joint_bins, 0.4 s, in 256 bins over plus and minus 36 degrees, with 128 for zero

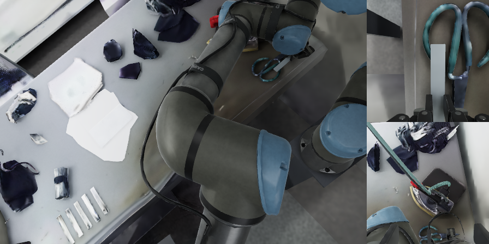R joints -73 -54 -111 -79 82 16, 374 -373 428, 48 -2 -88, -2 -100 2, 88. L joints -148 -142 -58 -69 89 207, 302 -448 41, 0 0 -100, 100 7 0, 16. Camera -1 -1 864, 39 -2 -92, -56 -80 -22

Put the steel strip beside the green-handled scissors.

128 128 128 128 128 128 255 124 111 158 115 128 124 1
